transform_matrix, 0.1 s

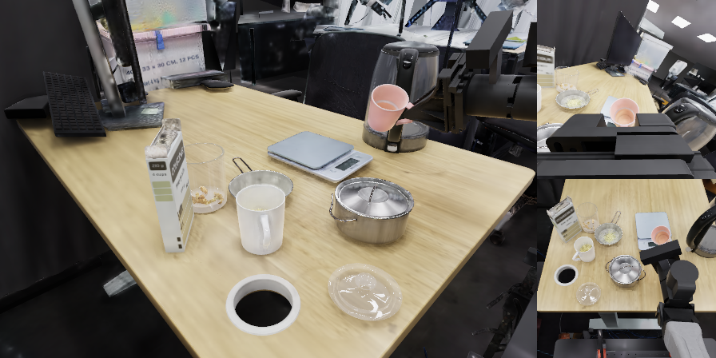R 379 -17 159, 99 7 -12, 11 -91 41, 11. Camera 131 534 348, 65 -58 -49, -67 -74 -2
matrix: 0.077 0.113 0.991 0.379 0.418 -0.906 0.071 -0.017 0.905 0.409 -0.117 0.159; gripper: 0.011

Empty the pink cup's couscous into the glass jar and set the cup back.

matrix: 0.285 0.071 0.956 0.346 0.208 -0.978 0.010 -0.038 0.936 0.196 -0.293 0.128; gripper: 0.000
